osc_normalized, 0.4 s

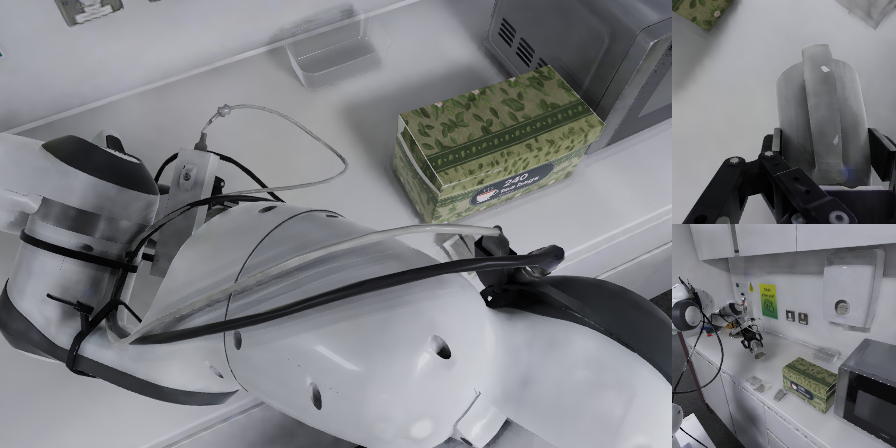R 588 210 101, 7 -58 -81, -70 55 -45, 66. Camera 178 233 785, 46 -20 -86, -40 -92 0

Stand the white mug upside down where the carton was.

[0.047, -0.076, 0.030, 0.200, -0.310, -0.263, 0.42]
